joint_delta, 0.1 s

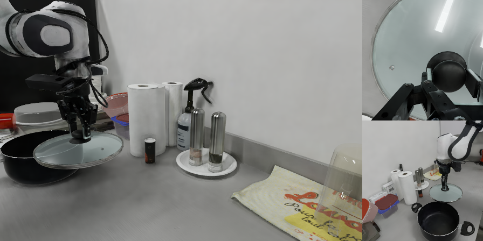R joints 2 20 6 -132 -7 152 -3, 519 86 183, -1 -1 -100, -31 95 0, 47. Camera 248 -587 441, 68 67 -30, 71 -71 3

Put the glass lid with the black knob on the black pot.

R534480519495507474545460
